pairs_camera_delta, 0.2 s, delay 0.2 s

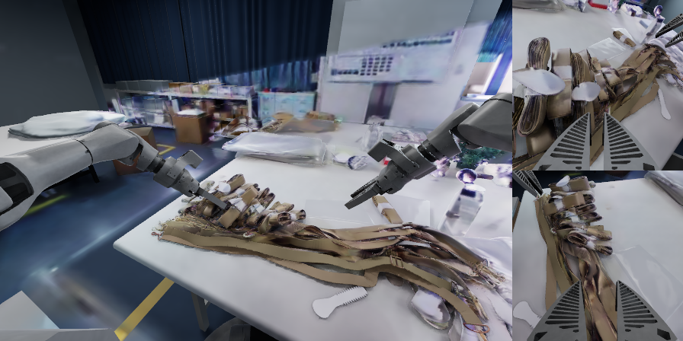R 317 97 678, -44 58 68, 61 -36 70, 57. L -126 119 736, 69 55 47, 51 8 -85, 21. Base. Camera 607, -1 -89 -46

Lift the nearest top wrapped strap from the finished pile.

R: position x=+0 y=+0 z=+0 grip=+1 | L: position x=-13 y=+10 z=+10 rotation rx=-2.7 ry=-2.0 rz=-7.3 grip=+13 | base forward=+0 left=+0 turn_left=+0.0
